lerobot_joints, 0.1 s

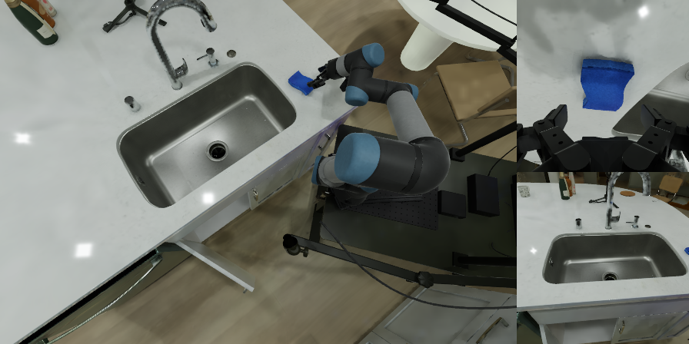R joints -212 -105 133 -133 -57 117, 20 -473 893, 34 -49 -81, 81 58 0, 85. Camera 487 121 1781, -10 -29 -95, -94 34 0
{"j1.pos": -212.1, "j2.pos": -105.2, "j3.pos": 132.6, "j4.pos": -133.4, "j5.pos": -56.9, "j6.pos": 117.1, "grip.pos": 100}

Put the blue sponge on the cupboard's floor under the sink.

{"j1.pos": -208.5, "j2.pos": -98.8, "j3.pos": 134.5, "j4.pos": -144.5, "j5.pos": -58.1, "j6.pos": 122.7, "grip.pos": 100}
